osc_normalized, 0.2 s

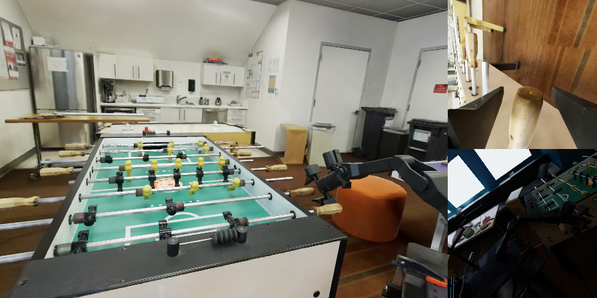R 533 -391 70, 64 -40 -66, -63 21 -75, 66. Camera 254 598 478, 59 -77 -24, -78 -62 6

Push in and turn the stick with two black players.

[-0.092, -0.108, 0.106, -0.144, 0.075, 0.139, -0.53]
